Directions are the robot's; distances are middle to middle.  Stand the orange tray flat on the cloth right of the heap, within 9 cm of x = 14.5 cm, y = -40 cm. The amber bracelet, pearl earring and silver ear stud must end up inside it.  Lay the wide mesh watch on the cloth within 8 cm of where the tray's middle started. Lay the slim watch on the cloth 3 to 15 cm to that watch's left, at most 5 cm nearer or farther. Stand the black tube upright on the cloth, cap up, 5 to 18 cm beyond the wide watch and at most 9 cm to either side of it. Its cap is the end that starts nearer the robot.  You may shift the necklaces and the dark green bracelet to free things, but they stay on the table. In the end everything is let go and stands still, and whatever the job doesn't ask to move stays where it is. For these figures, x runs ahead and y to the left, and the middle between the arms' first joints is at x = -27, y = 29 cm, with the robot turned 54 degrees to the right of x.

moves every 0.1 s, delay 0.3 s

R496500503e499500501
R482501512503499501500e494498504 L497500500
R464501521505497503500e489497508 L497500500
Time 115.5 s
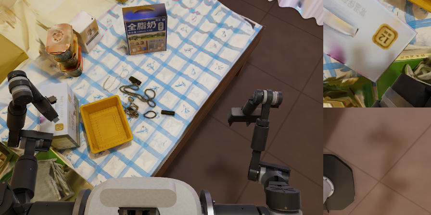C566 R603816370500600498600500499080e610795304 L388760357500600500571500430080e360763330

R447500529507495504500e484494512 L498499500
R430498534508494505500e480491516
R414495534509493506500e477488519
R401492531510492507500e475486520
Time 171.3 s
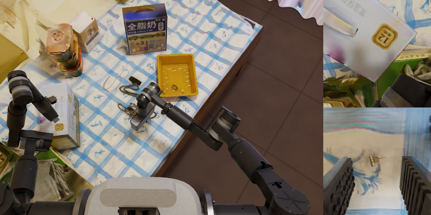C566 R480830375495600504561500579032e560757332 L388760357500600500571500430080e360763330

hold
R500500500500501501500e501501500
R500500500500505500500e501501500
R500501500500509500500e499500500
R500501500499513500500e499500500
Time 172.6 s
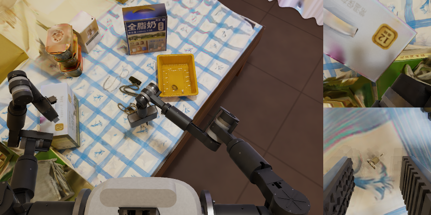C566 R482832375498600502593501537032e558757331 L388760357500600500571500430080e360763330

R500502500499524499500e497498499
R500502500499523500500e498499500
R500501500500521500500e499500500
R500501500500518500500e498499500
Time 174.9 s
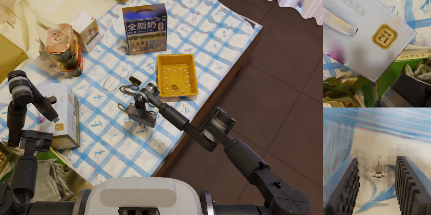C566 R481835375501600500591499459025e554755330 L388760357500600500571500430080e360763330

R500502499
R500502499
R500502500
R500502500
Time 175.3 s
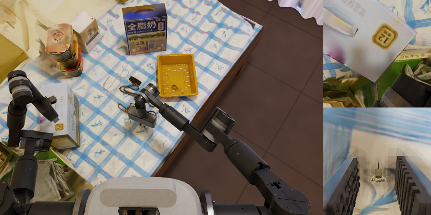C566 R481836375501600500591499459025e554755330 L388760357500600500571500430080e360763330

hold
hold
hold
hold
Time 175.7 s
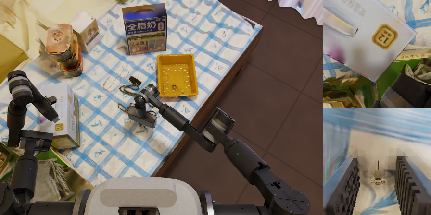C566 R481837375501600500591499459025e554756330 L388760357500600500571500430080e360763330

R500502500
R500503500
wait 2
R500500500500500500495
R499500500500500500495
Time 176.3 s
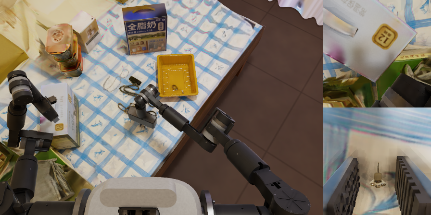C566 R481837375501600500591499459025e553756330 L388760357500600500571500430080e360763330

R499500500500500500495
R500500500500500500495
R500500500500500500495
R500500500500500500495
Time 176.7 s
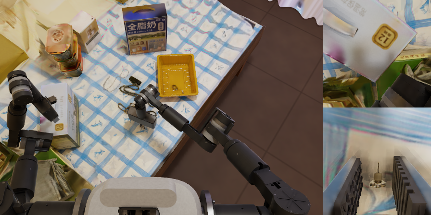C566 R481838375501600500591499459020e553756330 L388760357500600500571500430080e360763330

R500500500500500500495
R500500500500500500495
R500500500500500500495
R500500500500500500495
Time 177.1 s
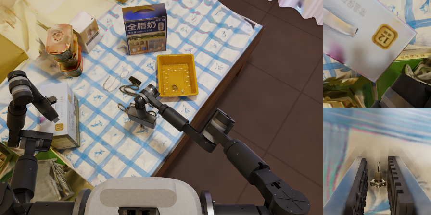C566 R481838375501600500591499459013e553756330 L388760357500600500571500430080e360763330

R500500500500500500495
R500500500500500500495
R500500500500500500495
R500495500500500500508
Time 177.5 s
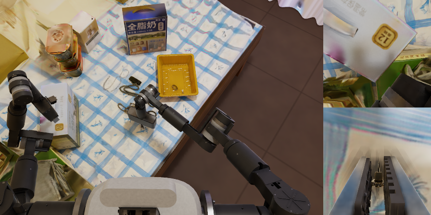C566 R481838375501600500591499459009e553756330 L388760357500600500571500430080e360763330

R500490500
R500488501
R500488501
R500488501
R500489501
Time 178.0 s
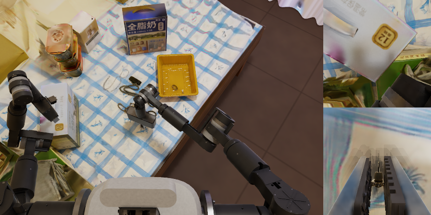C566 R481835374501600500591499459009e553755330 L388760357500600500571500430080e360763330

R500493500
R500498500
hold
hold
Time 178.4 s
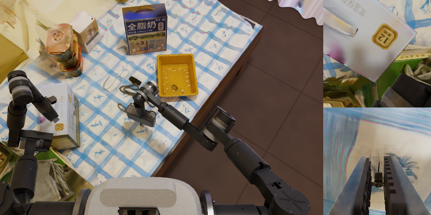C566 R481831374501600500591499459009e554754331 L388760357500600500571500430080e360763330

R501499503e501499501
R504498510500497502500e505499503
R508495519501493503500e511498506
R513492529502492504500e516497509
R516488536503490506500e520495511
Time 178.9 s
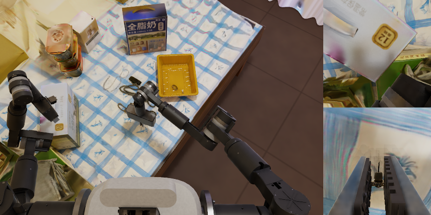C566 R481830375500600500592500461009e555754332 L388760357500600500571500430080e360763330

R521486542505488506500e524495512
R525483547506488506500e526493513
R526479549507488507500e526492513
R528476550508488506500e527491512
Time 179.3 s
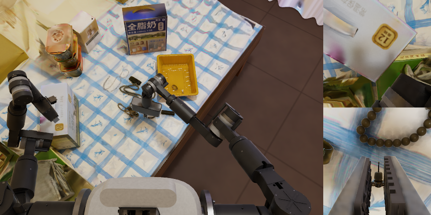C566 R486826388492600503597508476009e561752335 L388760357500600500571500430080e360763330

R530475548509488505500e526490511
R529474545509489504500e525491510
R528475541509491503500e522491508
R523477534508493503500e520493506
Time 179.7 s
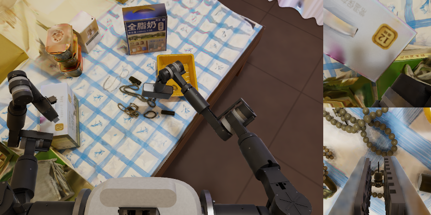C566 R496817408481598511598519498009e571749340 L388760357500600500571500430080e360763330

R519484524506495502500e515495504
R511490514504497501500e509497503
R505496506e503498501
R501499501
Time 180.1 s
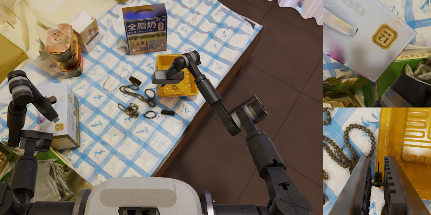C566 R506807424474594520596523515009e579746343 L388760357500600500571500430080e360763330

hold
hold
hold
R501503503501499501500e500501500
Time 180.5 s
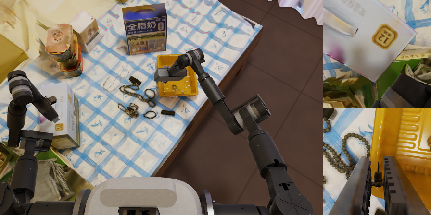C566 R508806426473594522596523517009e581745344 L388760357500600500571500430080e360763330

R502511511504495501500e502506498
R505520520509492501500e503511496
R507528526513490501500e506516494
R513535529515488499500e507519493
R517537528516488498500e507520491
R520535525515490497500e507521491
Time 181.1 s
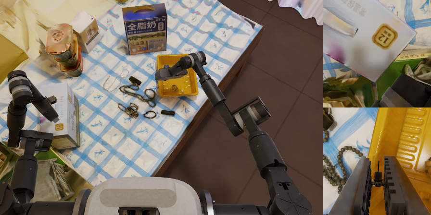C566 R508810434468590530593523530009e582748343 L388760357500600500571500430080e360763330

R521532520514492495500e506518491
R517526514511494496500e505514493
R512517507506496497500e503508496
R506508502e501503498
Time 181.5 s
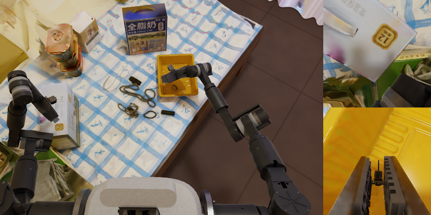C566 R515823447465582546586508550009e585755340 L388760357500600500571500430080e360763330

hold
hold
hold
hold
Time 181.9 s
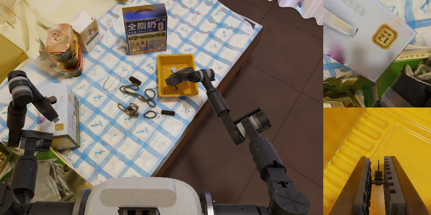C566 R519829450466579551584501555009e586759338 L388760357500600500571500430080e360763330

R500503500
R500505500
R499504499
R499504499
R500505500
R500505500
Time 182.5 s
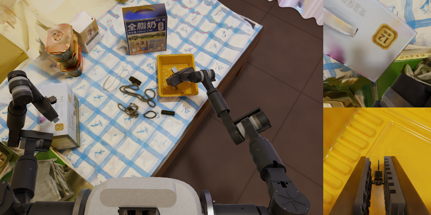C566 R521831450467579551584501554009e586759338 L388760357500600500571500430080e360763330

R499502500500500500514
R499500500500500500512
hold
hold
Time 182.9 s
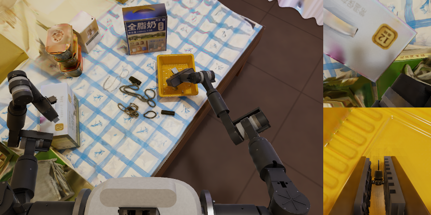C566 R521832450467579551584500554014e585759338 L388760357500600500571500430080e360763330

hold
hold
R500496500500500500508
R500491500500500500508
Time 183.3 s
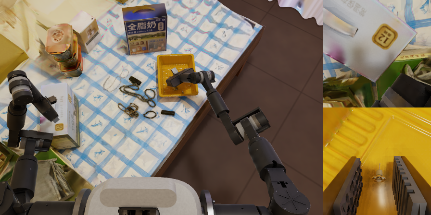C566 R521832450467579551584500554022e585759338 L388760357500600500571500430080e360763330

R500489500500500500510
R500490500500500500508
R501494501
R501498500
hold
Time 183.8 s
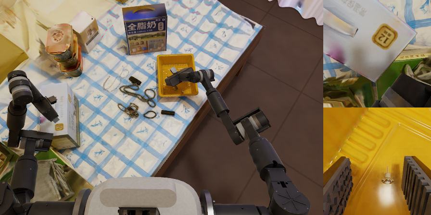C566 R519829449466579550584502554036e586759338 L388760357500600500571500430080e360763330

hold
hold
hold
L503501501e500500500
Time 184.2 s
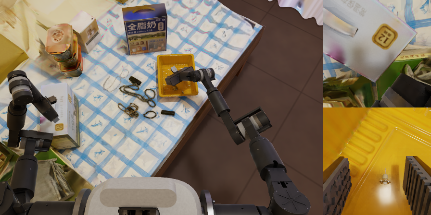C566 R519828450466579551584501554037e587759338 L388760357500600500571500430080e360763330

L511503505499498499500e502499502
L521506510499497499500e506497504
L532509514498496499500e509495506
L543512517497494499500e512493509
L550516520497492499500e515491510
L556521522497490499500e517490511
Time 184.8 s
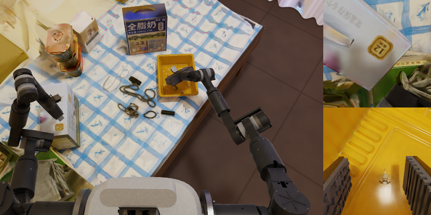C566 R519828450466579551584501554037e587759338 L394762360502600499574498433080e361762331

L561526523497488499500e520489511
L563532523498486500500e522488512
L563538524499485502500e525487512
L560543526500483503500e527486512
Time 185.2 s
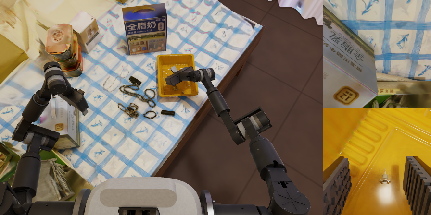C566 R519828450466579551584501554037e587759338 L417770370505600495583493445080e367758335

L557548527502482503500e528486511
L551550530504481503500e529486510
L543551533506480503500e530486509
L535551536509481503500e530486508
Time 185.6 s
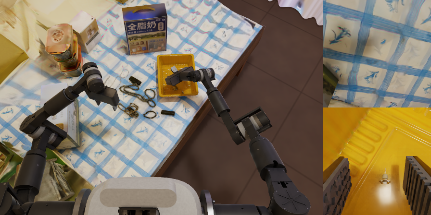C566 R519828450466579551584501554037e587759338 L444787381505600496595494469080e378753340

L526548540511482503500e530486506
L518543545512483503500e531486505
L512536549514484502500e531487504
L508527550516486501500e528488503
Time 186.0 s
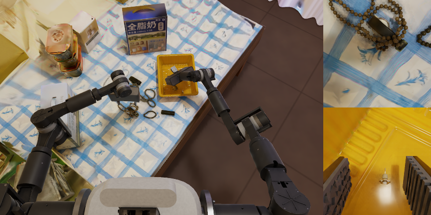C566 R519828450466579551584501554037e587759338 L462809396502600508600498499080e390747344

L504518550516488500500e526490501
L501510550516490499500e524491500
L500503547516492499500e522492500
L499498542514494499500e519493499
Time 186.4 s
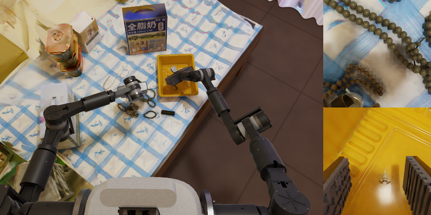C566 R519828450466579551584501554037e587759338 L468824418497596529597495523080e402742345

L500494536512496499500e517494499
L500492529510497499500e513495499
L501493521507498499500e509497499
L500495512504499499500e505498500
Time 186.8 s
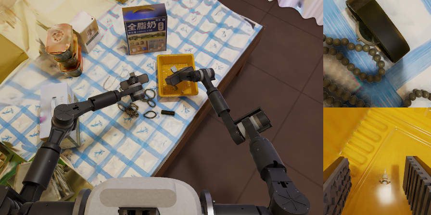C566 R519828450466579551584501554037e587759338 L468825437495587550594486533080e410739345

L500498504e501499500
hold
hold
hold
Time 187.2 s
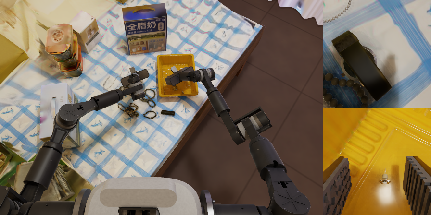C566 R519828450466579551584501554037e587759338 L468823445495582557592482534080e414738345

hold
L499504500500500500494
L497507500500500500494
L496509500500500500489
L497511499500500500489
L498511499500500501492
L499511500500500501495
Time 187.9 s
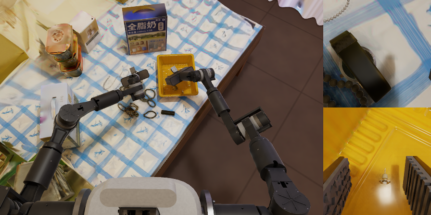C566 R519828450466579551584501554037e587759338 L468824445496582557592481533072e414738344

L499509500
L501508499
L500507499
L500504499500500500494
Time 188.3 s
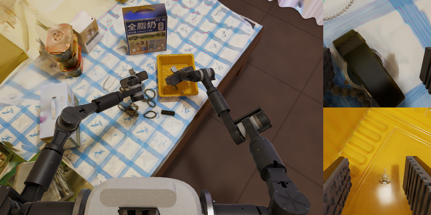C566 R519828450466579551584501554037e587759338 L467828445495581558592482534061e415741343

L500502500500500500494
hold
hold
hold
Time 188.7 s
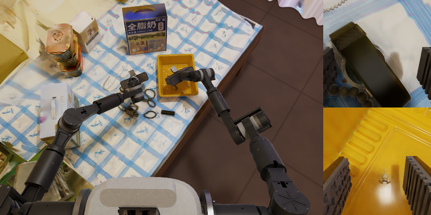C566 R519828450466579551584501554037e587759338 L467830445495582558592482534057e416743343

hold
L500500500500500500494
L500500500500500500494
L500500500500500500489
L500500500500500500489
L500500500500500500489
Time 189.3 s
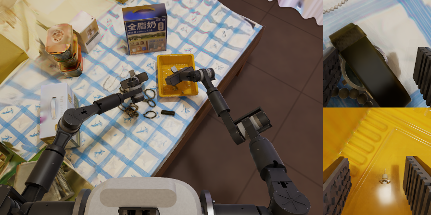C566 R519828450466579551584501554037e587759338 L467830445495581558592482534051e416743342

L500500500500500500489
L500500500500500500489
L500500500500500500489
L500500500500500500489
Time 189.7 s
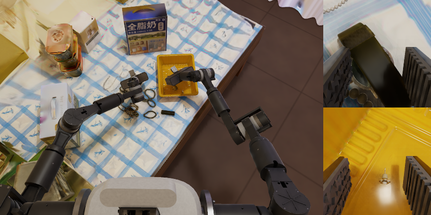C566 R519828450466579551584501554037e587759338 L467830445495581558592482534034e416743342

L500500500500500500489
L500500500500500500489
L500500500500500500489
L500500499500500500489
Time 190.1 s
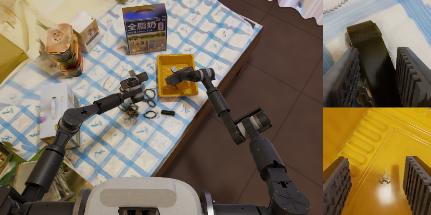C566 R519828450466579551584501554037e587759338 L467830445495581558592482534025e416743342

L500500500500500500494
L500500500500500500494
L500495500500500500494
L499491500500500500504
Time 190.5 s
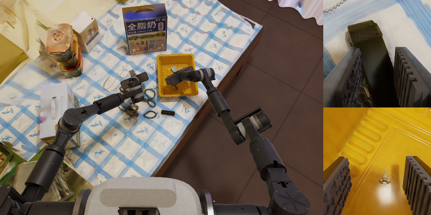C566 R519828450466579551584501554037e587759338 L467830445495581558592482533023e416743343

L500489500
L500488501
L500488501
L500488501
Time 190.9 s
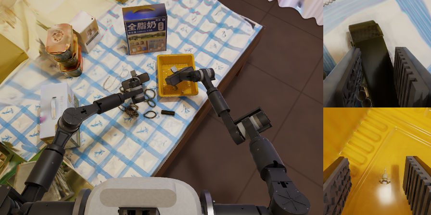C566 R519828450466579551584501554037e587759338 L468829444496582557593482533023e416741343

L500492501
L500497501
hold
hold
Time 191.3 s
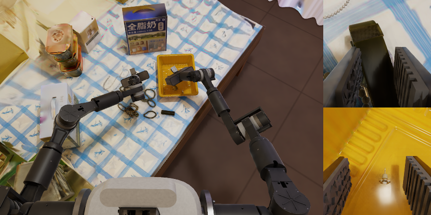C566 R519828450466579551584501554037e587759338 L468824444495582557593482533022e414739344

L499500497499500500500e497499501
L496500489498498500500e491497503
L491500480496496501500e484494505
L487497473495495501500e479491506
L484492468496494501500e473488507
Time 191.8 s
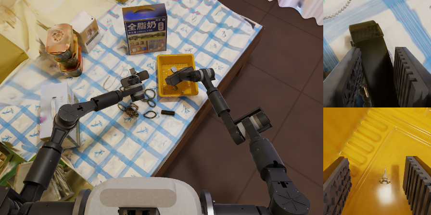C566 R519828450466579551584501554037e587759338 L468824443495582557593482534022e412738345

L481487465496494502500e471487506
L478481465497494503500e470487505
L479477466499494503500e470487504
L480476469500494502500e472487503
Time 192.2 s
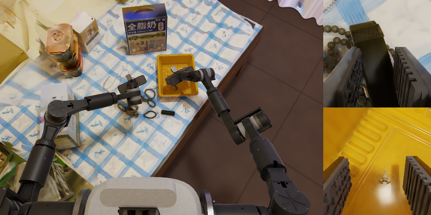C566 R519828450466579551584501554037e587759338 L462822430488586550589487543022e403734347

L482477473501496501500e475488502
L486480481501497501500e480491501
L491488489e489495500
L497495497e495498500
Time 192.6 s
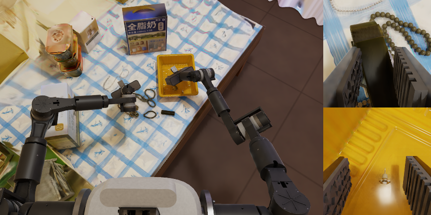C566 R519828450466579551584501554037e587759338 L453813415480586547585492551022e392729349

hold
hold
hold
hold
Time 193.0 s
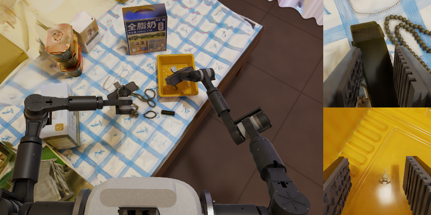C566 R519828450466579551584501554037e587759338 L450809411478586547584492553022e387727349

L499503495501499500500e498502499
L495511483502498501500e494508498
L489521469502497501500e488514496
L486528456502496500500e484518495
L485528449503496499500e482521493
L486525446503497498500e481522492
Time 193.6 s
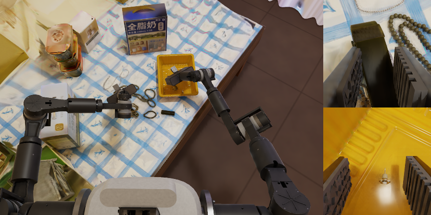C566 R519828450466579551584501554037e587759338 L448811407477584549583491555022e385729349

L488521448502497497500e482520492
L490516458502497496500e486516493
L494510473501499497500e491510495
L497504489e496504498
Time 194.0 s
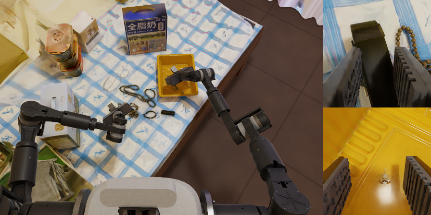C566 R519828450466579551584501554037e587759338 L443821386476582552579485560022e379737346

L500501498
hold
hold
hold
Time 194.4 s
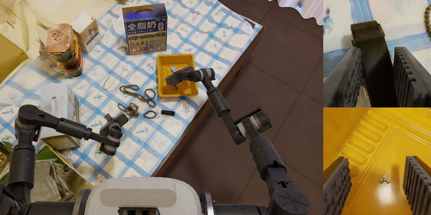C566 R519828450466579551584501554037e587759338 L440824377477582553577482561022e375740344

L500505500
L500510500
L499507499e497519492
L499506499e495523490
L500510498
L500507498
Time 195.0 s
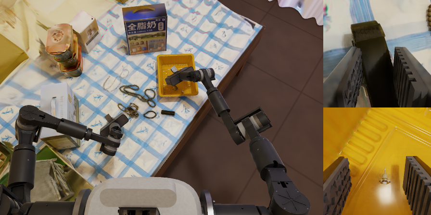C566 R519828450466579551584501554037e587759338 L440826377477582553577482561022e375742344

L500505499
L500505500e498516492
L500503500500500500516e498515492
L500504497499499500516
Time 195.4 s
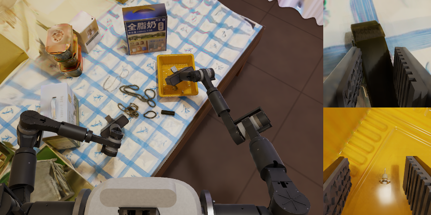C566 R519828450466579551584501554037e587759338 L440828377477582553577482561022e374748341

L499501499499500500505
hold
hold
hold
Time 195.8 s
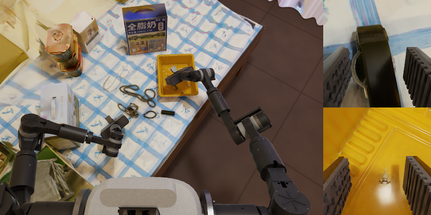C566 R519828450466579551584501554037e587759338 L440830377477582553577482561037e373751340

L500495500
L501490500
L501489500
L500488501e498505497
L500488501500500500506e497507496
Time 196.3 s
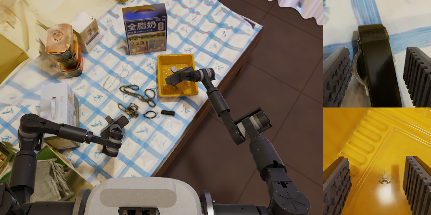C566 R519828450466579551584501554037e587759338 L440829377477582552577482561037e373751340

L501490499500499500506
L501494499
hold
hold
